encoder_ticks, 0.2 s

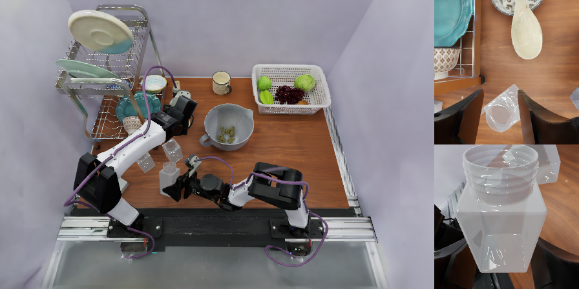R joints 73 114 42 65 5 34, 144 174 97, 38 92 -13, 74 -38 -55, 56. L joints -34 91 74 -39 -33 -18, 358 168 176, 69 20 -69, 1 -97 -26, 42. Camera -160 5 965, 48 -1 -88, 0 -100 1
2878,3344,2525,2787,2108,2439,56,1664,3078,2891,1602,1670,1848,42

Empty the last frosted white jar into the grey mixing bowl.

2871,3468,2630,2903,2098,2258,15,1698,3172,3003,1589,1671,1813,42
